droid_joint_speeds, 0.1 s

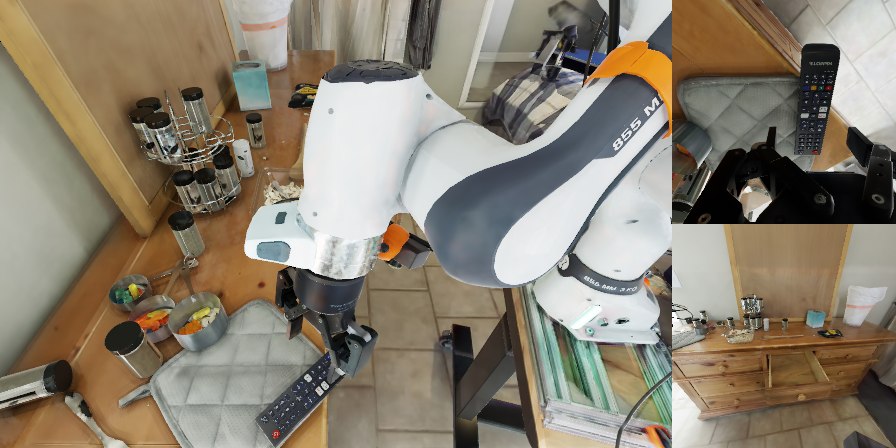R joints 16 3 17 -134 10 149 -33, 462 323 88, 11 21 -97, -85 52 2, 76. Camera 387 509 507, 17 -71 -69, -97 -24 0

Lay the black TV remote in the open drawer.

[0.00, 0.00, -0.01, 0.01, -0.01, -0.01, -0.02, 0.14]
